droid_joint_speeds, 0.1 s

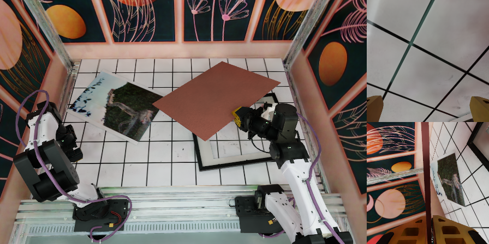R joints 5 45 39 -18 -37 80, 267 -189 252, 70 64 -33, -30 -16 -94, 3. L joints 28 85 58 -62 1 -91, 221 421 82, 2 0 -100, 88 48 2, 78. Camera -165 1 948, 50 -1 -87, -2 -100 0

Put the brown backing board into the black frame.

[0.43, -0.51, 0.01, -0.50, 0.95, 0.32, 1.00, 0.01, -0.01, 0.13, -0.11, 0.00, 0.01, 0.14]
